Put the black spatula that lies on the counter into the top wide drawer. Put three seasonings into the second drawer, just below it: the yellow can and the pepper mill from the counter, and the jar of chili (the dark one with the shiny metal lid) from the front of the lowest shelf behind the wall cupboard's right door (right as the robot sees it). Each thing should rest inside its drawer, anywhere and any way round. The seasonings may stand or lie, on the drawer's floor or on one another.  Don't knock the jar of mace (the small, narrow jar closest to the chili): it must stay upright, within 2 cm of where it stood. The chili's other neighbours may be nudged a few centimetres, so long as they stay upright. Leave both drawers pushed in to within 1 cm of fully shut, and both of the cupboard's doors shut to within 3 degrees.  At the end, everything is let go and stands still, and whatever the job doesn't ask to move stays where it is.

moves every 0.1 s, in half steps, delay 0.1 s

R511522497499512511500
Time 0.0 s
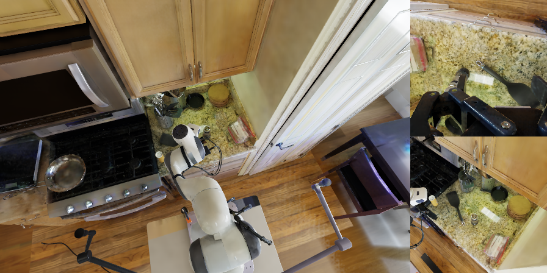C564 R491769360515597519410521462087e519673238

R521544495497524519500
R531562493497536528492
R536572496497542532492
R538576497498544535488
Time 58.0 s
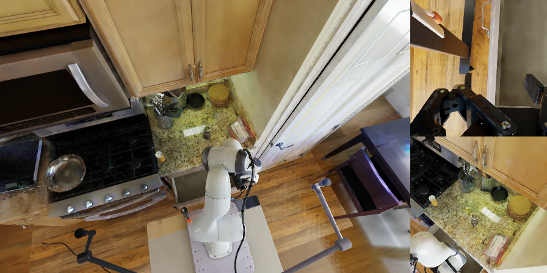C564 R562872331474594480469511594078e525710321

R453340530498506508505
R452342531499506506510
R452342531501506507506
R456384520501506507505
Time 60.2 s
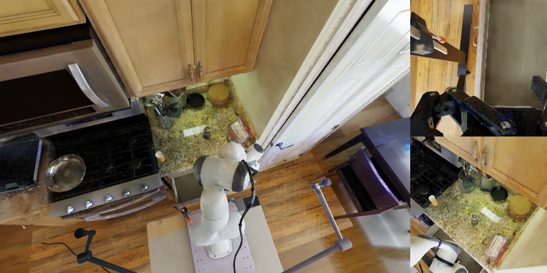C564 R554841340473594479464510593087e518688301

R376444737536390483500e486498497
R401454685530418486500e491500500
R375434699537414485500e490498497
R357412705543408487500e493498496
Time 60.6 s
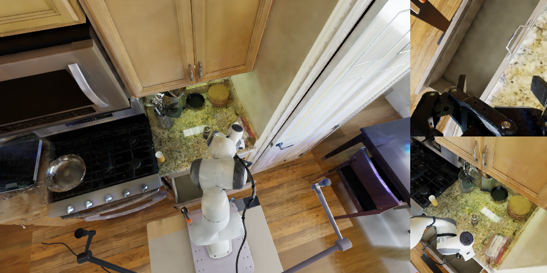C564 R538833369490598482425504566087e516687300

R390430659535430489500e496500498
R363412658538430493500e493498496
R369414639536434492500e495498497
R386428614532444494500e497500501
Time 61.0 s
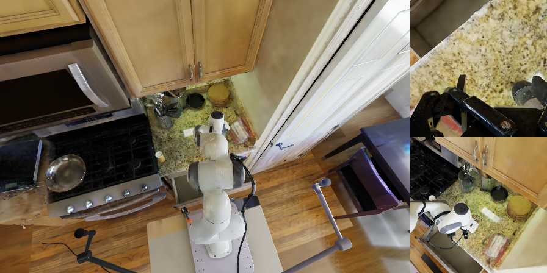C564 R518819395501600499406501534087e514686299

R423456573522462498500e498502504
R464486535511478501500
R489506517506488501500
R497514510504490502500
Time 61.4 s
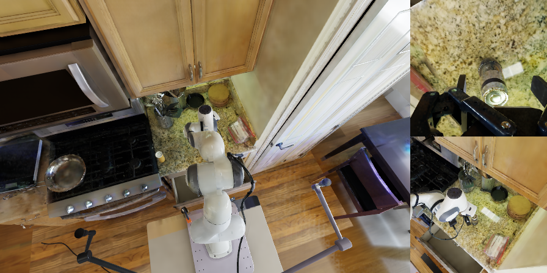C564 R507810405503600509402502518087e513686298

R494514508504490502500
R489514508503490504500
R488516505503492504500
R489514503
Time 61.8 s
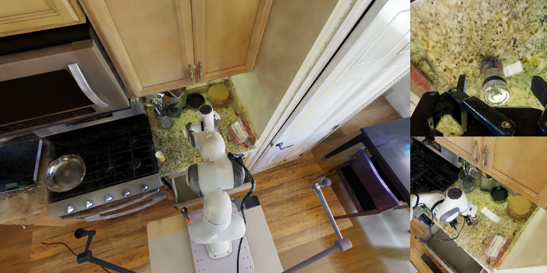C564 R508810406503599510401501516087e513686298

R493512501
R496506498
hold
hold
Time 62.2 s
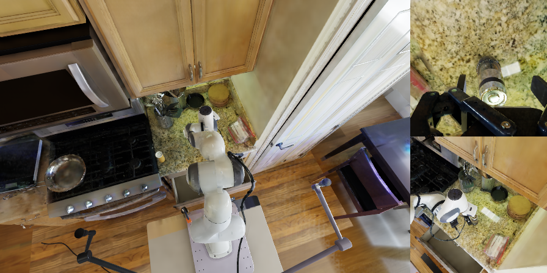C564 R507813407502599510401501513087e514686299

R496496498
R496496498
R496496498
R499496497
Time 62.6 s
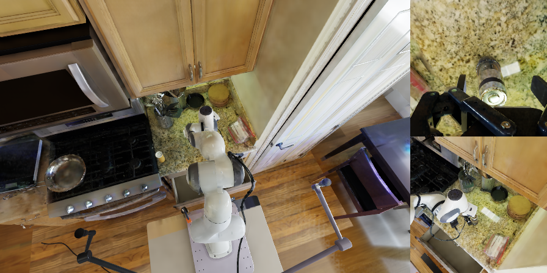C564 R507813407502599510401500514087e514687299

R499496497
R499496497
R499496497
R499496497
R502514522
R505532546
R509548568
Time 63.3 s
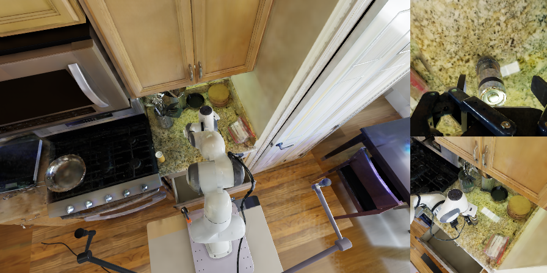C564 R506812407501599511401500514087e514687300

R513564591
R512584585
R511600574
R506590553
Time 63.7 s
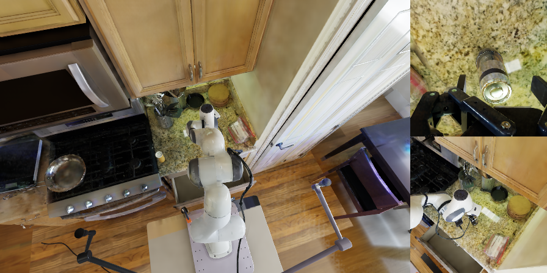C564 R508819414501599511401500514087e514692306

R503574538
R502556530
R502542526
R501530523
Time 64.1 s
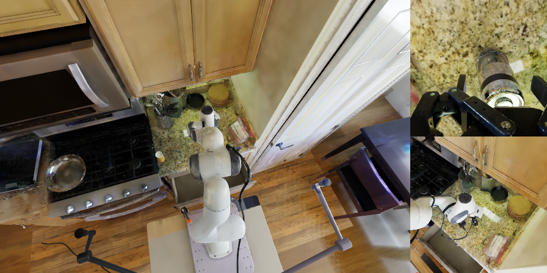C564 R508829417501599510401500514087e513698313

R501522521
R501516519501500498460
R502514517501500498460
R502514517500500500460
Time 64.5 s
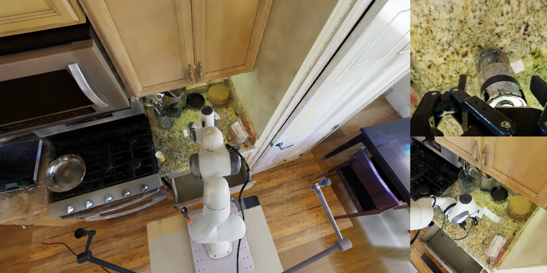C564 R508830418501599510401500514081e513700314

R502514514500500500460
R502512513498500499460
R503506506498500499460
R502506501498500499460
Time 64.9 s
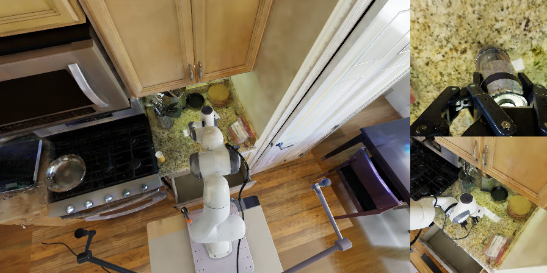C564 R508831420501599511401500514055e513701315

R503506495498500499460
R504494493498500499460
R504482493
R508458484
R513434475
R518410466
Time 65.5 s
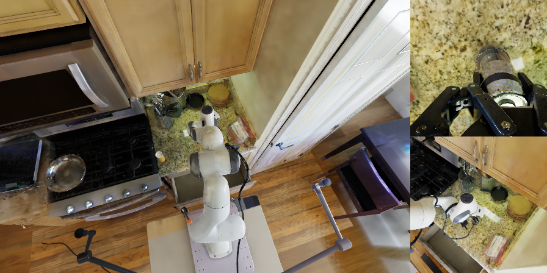C564 R508831421501599511401500514054e513701315

R521390457
R516406456
R512428456
R505454460
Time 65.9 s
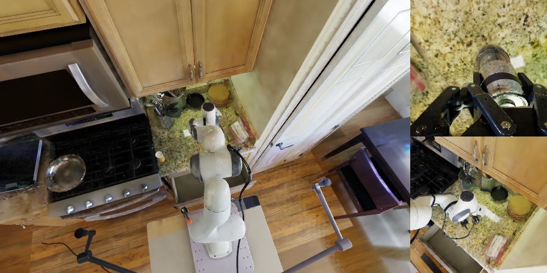C564 R511821420502599511401500514054e514697311

R501472464
R501478469
R501476473
R500474478
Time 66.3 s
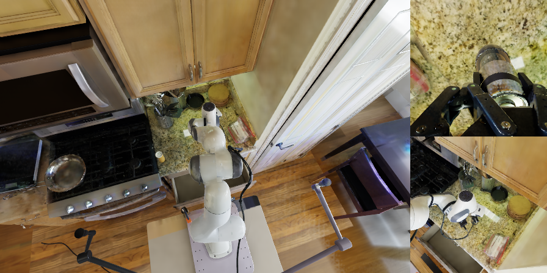C564 R511820418502599511401500514054e514695309

R499476484
R499484488
R500494496
hold
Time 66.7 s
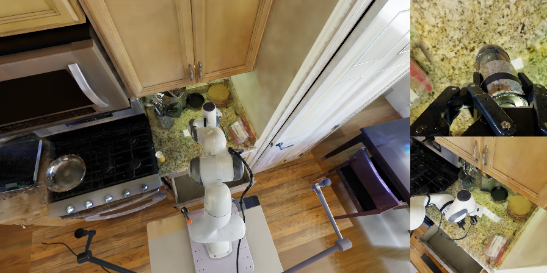C564 R511816415502599511401500514054e515692306

R498508504
R499508506
R498506508
R498506508
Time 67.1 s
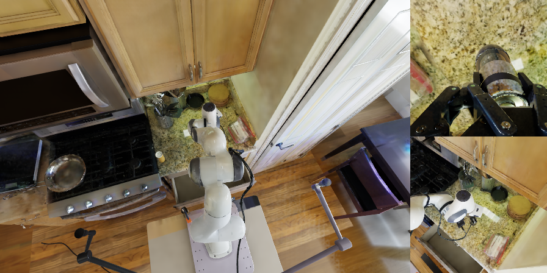C564 R511816414502599510401500514054e515692306

R498506508
R498506508
R500504509
R500502509
R499500511
R500500509
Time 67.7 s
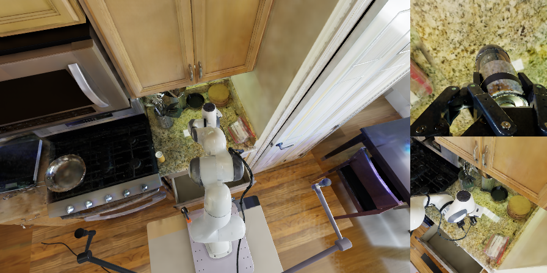C564 R511817415502599510401500514054e515692306

R499500506
hold
hold
R516500474500504500490
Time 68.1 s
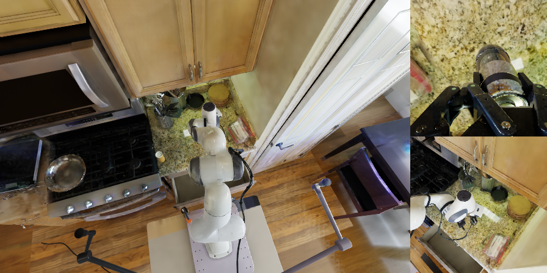C564 R511817415502599510401500514054e515692306

R531500449500508500490
R549500424500510500490
R546496425500510500490
R548488412503510499490
R547484405503512499490
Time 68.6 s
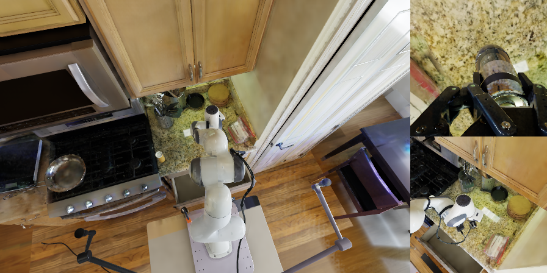C564 R516819410502600509402500518054e516690304

R551484394503512499490
R542484407502512501490
R543484405502512501490
R545484402502512501490
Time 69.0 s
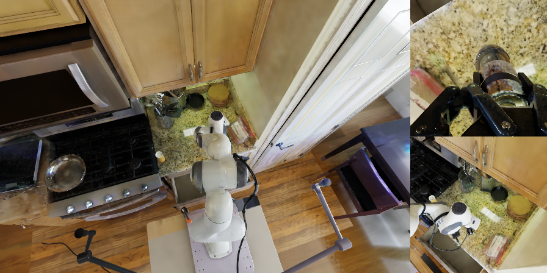C564 R523819400503600509403501522054e517686298

R550486395504512502490
R541486409504510500490
R542488407504510500490
R542488402503510499490
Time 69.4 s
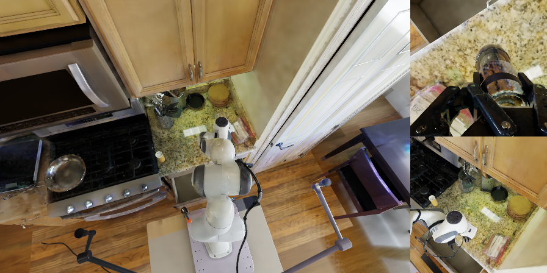C564 R530819390503600509404501528054e519682292

R548490396503512499490
R540490410503510499490
R540498410503508499490
R541508409503508499490
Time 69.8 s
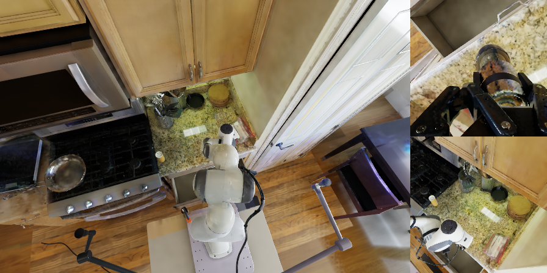C564 R537819378504600508406501534054e521679286

R544520403503508499490
R536516417503506499490
R530532425503504499490
R524544433504504500490
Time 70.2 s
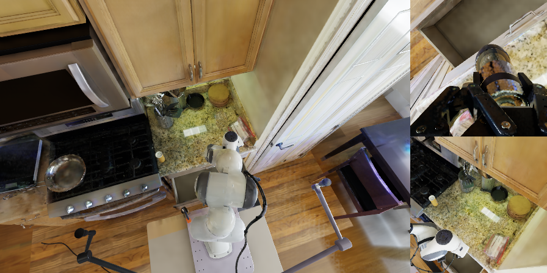C564 R543823369504600508407501537054e522678284

R524560433
R520554445503504499490
R514568456
R509580466
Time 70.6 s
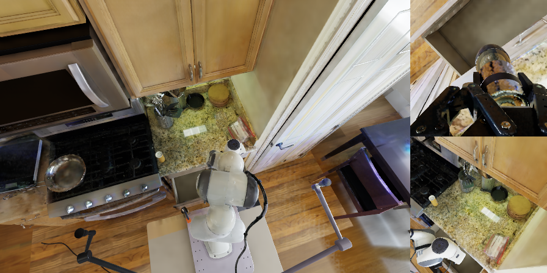C564 R546830362504600509408500539054e523679286

R506592471
R503580477
R502584479
R501586485
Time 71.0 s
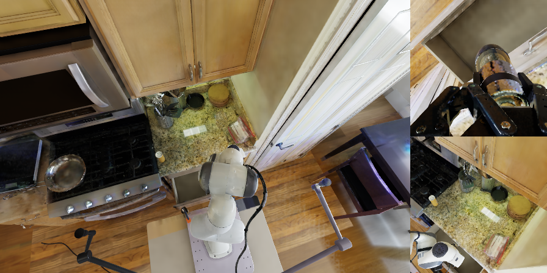C564 R548842358505599509408501540054e525684295

R501594489
R499578493
R498584495
R497588496
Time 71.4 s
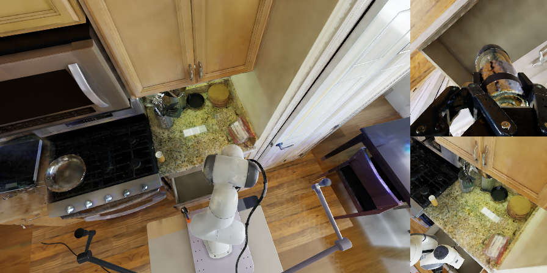C564 R548854356505599508408502539054e529692305

R497596496
R497580496
R496584498
R496588500
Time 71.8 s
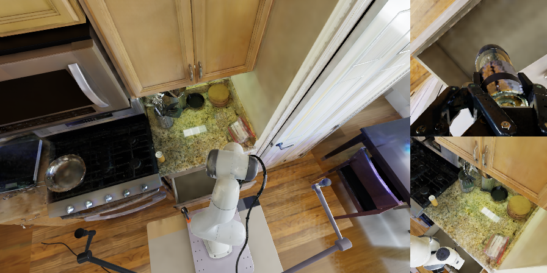C564 R549866355506600508408502540054e532702314

R495594502
R493578501
R492584503
R491586504
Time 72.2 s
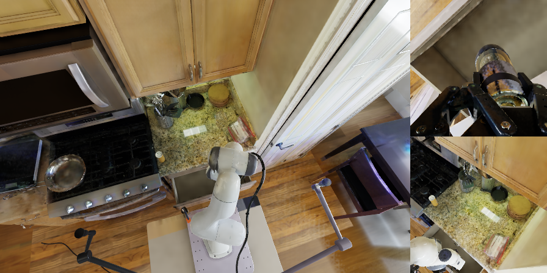C564 R549878355506600508408502540054e534713322

R491594504
R491578504
R489582503
R489586503504500505490
